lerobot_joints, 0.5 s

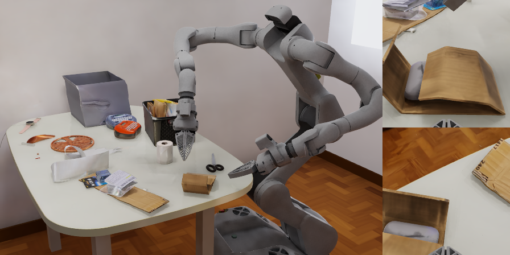R joints 39 -34 -104 -110 94 -38 -12, 487 135 117, 24 56 -79, 92 -40 0, 0. L joints 112 19 -29 -136 -17 14 -38, 330 247 65, 73 -47 -50, -54 -84 0, 0. Camera 1025 1683 841, -32 -88 -34, -94 34 0
{"right_j1.pos": 39.0, "right_j2.pos": -34.2, "right_j3.pos": -104.2, "right_j4.pos": -109.7, "right_j5.pos": 93.8, "right_j6.pos": -38.1, "right_j7.pos": -12.0, "right_grip.pos": 0, "left_j1.pos": 112.0, "left_j2.pos": 18.6, "left_j3.pos": -29.4, "left_j4.pos": -136.1, "left_j5.pos": -16.5, "left_j6.pos": 14.2, "left_j7.pos": -38.4, "left_grip.pos": 0}

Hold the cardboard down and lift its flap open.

{"right_j1.pos": 39.0, "right_j2.pos": -34.9, "right_j3.pos": -104.3, "right_j4.pos": -111.3, "right_j5.pos": 92.1, "right_j6.pos": -38.0, "right_j7.pos": -10.4, "right_grip.pos": 0, "left_j1.pos": 112.0, "left_j2.pos": 18.6, "left_j3.pos": -29.4, "left_j4.pos": -136.1, "left_j5.pos": -16.5, "left_j6.pos": 14.2, "left_j7.pos": -38.4, "left_grip.pos": 0}
